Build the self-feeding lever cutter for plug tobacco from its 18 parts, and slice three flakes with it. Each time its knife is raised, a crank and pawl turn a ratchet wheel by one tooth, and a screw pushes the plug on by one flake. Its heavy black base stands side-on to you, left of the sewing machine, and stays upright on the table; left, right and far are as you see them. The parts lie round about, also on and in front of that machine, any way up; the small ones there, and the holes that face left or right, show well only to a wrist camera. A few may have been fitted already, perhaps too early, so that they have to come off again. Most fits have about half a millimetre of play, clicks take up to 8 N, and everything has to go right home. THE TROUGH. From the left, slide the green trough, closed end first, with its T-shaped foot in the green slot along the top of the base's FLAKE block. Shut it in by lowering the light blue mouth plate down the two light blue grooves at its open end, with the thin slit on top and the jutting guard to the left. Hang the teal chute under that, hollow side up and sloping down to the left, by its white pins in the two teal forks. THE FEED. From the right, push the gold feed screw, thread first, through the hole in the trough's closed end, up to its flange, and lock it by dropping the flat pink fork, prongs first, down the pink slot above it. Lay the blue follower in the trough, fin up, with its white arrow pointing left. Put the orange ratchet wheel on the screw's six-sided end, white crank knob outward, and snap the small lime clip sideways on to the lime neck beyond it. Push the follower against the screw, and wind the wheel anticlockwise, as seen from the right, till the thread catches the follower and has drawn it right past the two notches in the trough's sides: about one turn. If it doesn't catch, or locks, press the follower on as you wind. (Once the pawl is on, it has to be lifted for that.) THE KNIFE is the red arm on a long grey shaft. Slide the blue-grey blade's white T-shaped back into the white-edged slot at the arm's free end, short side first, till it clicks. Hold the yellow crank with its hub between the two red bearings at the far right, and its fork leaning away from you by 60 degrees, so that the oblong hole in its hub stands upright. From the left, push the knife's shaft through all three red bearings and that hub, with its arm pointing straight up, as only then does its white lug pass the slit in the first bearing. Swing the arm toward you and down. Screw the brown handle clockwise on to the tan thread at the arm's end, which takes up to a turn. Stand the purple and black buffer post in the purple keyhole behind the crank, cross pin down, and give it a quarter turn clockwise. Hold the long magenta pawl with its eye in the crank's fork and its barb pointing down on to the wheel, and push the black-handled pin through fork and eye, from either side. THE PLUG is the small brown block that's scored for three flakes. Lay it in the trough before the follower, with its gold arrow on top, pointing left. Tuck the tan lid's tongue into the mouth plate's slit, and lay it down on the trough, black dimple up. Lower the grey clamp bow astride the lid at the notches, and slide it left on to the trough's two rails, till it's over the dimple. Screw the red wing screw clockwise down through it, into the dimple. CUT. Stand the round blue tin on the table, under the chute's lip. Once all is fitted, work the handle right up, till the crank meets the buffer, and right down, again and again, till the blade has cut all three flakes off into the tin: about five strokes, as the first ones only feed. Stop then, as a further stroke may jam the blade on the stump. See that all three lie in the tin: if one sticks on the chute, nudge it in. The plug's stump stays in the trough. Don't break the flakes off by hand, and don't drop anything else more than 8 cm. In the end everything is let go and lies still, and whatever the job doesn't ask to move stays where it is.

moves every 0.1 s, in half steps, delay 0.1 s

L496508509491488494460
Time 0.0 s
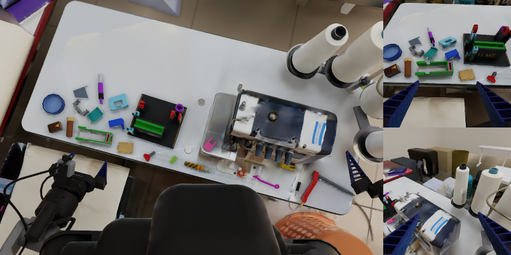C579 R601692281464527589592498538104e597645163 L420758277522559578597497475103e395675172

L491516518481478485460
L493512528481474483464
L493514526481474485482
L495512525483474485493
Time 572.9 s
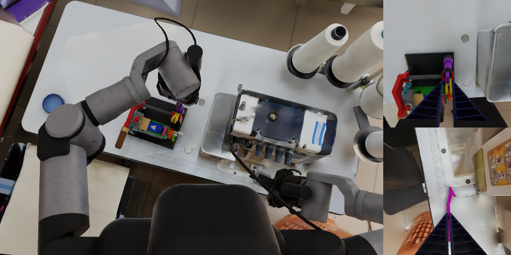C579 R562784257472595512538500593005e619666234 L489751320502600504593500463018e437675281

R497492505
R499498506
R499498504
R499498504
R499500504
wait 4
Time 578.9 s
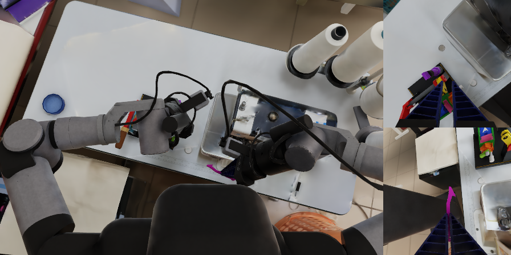C579 R519743264433572483524542588006e614654250 L495748306532589531549513414018e412678272

L510500464517534493500
L510500464517534491500
L508498464517532491500
L508498464519530490500
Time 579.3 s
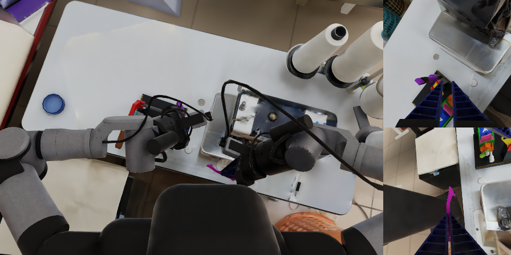C579 R519743264433572483524542588006e614654250 L497747300545583534528523407018e404678267

L509498462519532490500
L509498460517532493500
L509494462517530493500
L511494461517530493500
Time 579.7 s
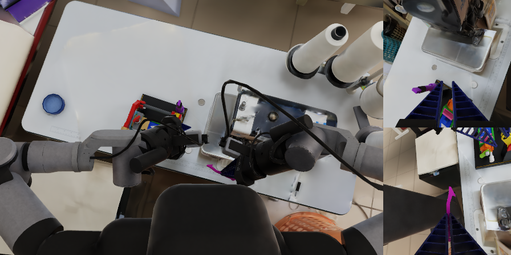C579 R519743264433572483524542588006e614654250 L499745294557575534508536407018e397677261

L513494461519532492500
L513492461519532492500
L511492459519530492500
L513492459519530494500
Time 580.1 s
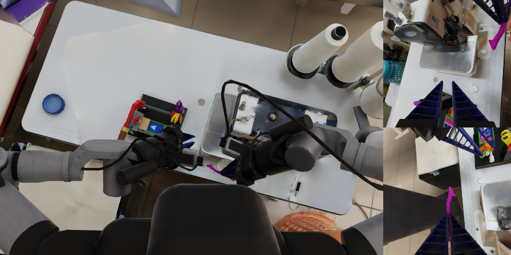C579 R519743264433572483524542588006e614654250 L502743287569566530489550414018e392676257

L512492457517530495500
L513490459519532492500
L511490461519532492500
L509492462519530494500
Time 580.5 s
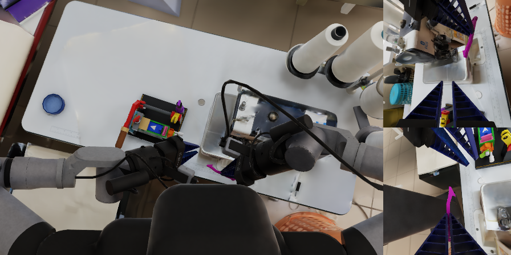C579 R519743264433572483524542588006e614654250 L505740278578559522474563427018e390674254

L510492464521528494500
L511492461521530492500
L511494461519530492500
L504498479512516498500
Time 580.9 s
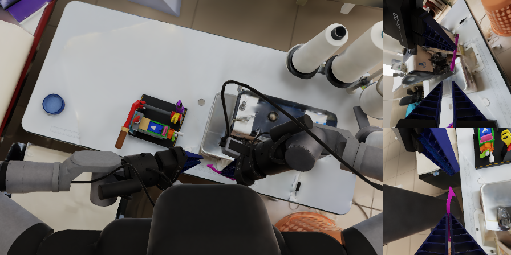C579 R519743264433572483524542588006e614654250 L507738271585551513463575445018e388673253

L505498483512514498500
L508496478513518495500
L508498478511518496500
L504500489508510499500
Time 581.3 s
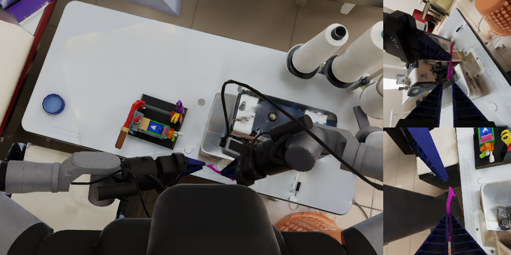C579 R519743264433572483524542588006e614654250 L508737267587549508459580456018e388673253

L504502491506510499500
L506502489507510497500
L506502491507510497500
L506502489506508497500
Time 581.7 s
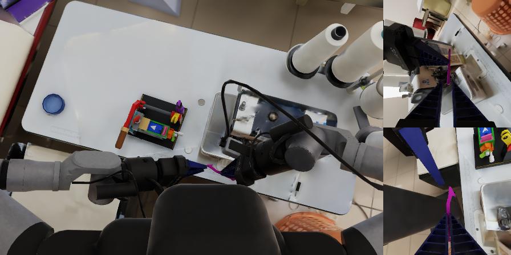C579 R519743264433572483524542588006e614654250 L509737265588547505458583463018e389673254

L506502491508508499500
L506502489506510499500
L504502491504508497500
L501502496
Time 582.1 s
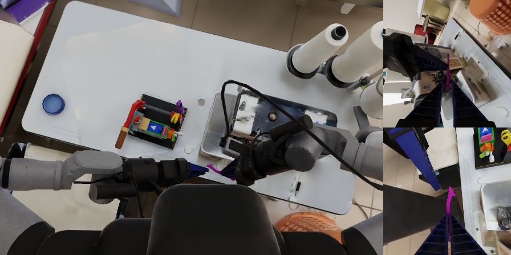C579 R519743264433572483524542588006e614654250 L510738264589546502457585468018e389673255

L502502498
hold
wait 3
L514506499
L525512502
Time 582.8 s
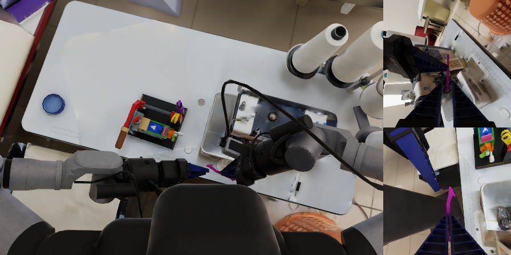C579 R519743264433572483524542588006e614654250 L512738263589545501458585469018e390674255

L523514502
L517512503
L515510503502498500500
L513510502
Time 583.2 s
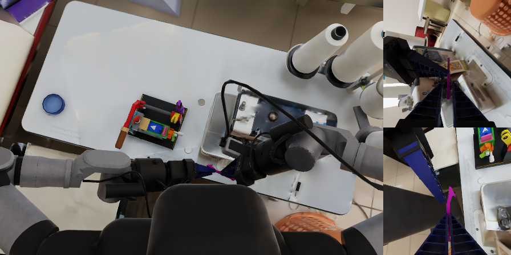C579 R519743264433572483524542588006e614654250 L516740264589545502458586470018e393678257

L508508501
L506506501
L507506503
L509506502
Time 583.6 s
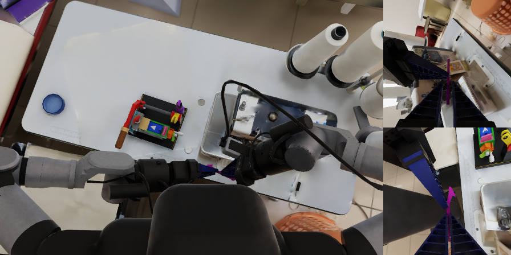C579 R519743264433572483524542588006e614654250 L518741264590544502458586470018e395681257

L509506502
L506506501
L502504502500500502482
L500502502500500502482
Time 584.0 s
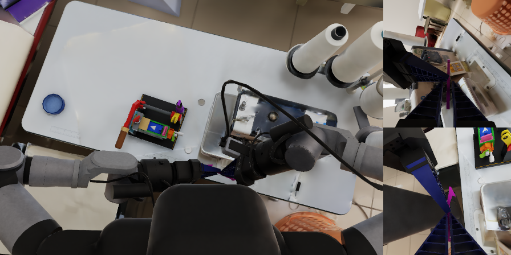C579 R519743264433572483524542588006e614654250 L519742264589545502458586470008e396682258

L500502500500500500492
hold
hold
hold
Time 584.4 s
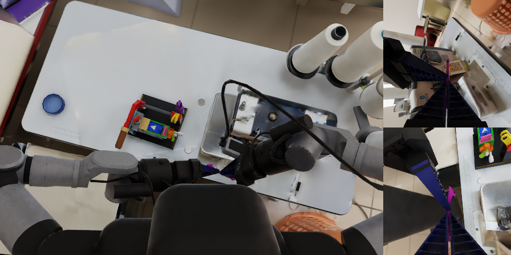C579 R519743264433572484524542588006e614654250 L519742264589545502458585470004e396682258

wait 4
R500500498500500500514
R500500498500500500510
R500500500500500500507
hold
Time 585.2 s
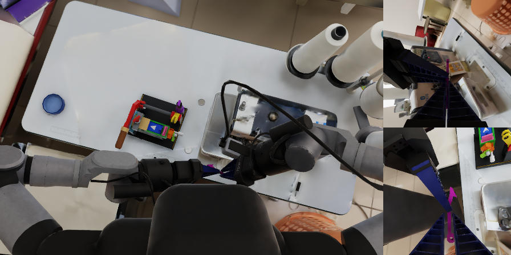C579 R519743264433572483524542588015e614654250 L519742264589545502458586470004e396682258

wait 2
R509492502
R517482505
R520478507
R516480507
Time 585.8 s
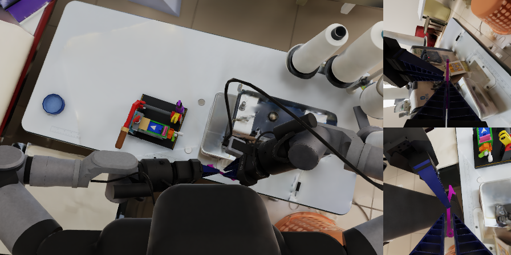C579 R522740264433572483524542587015e615652248 L519742264589545502458586470004e396682258

R517480505
R520478507
R520476507
R516480507
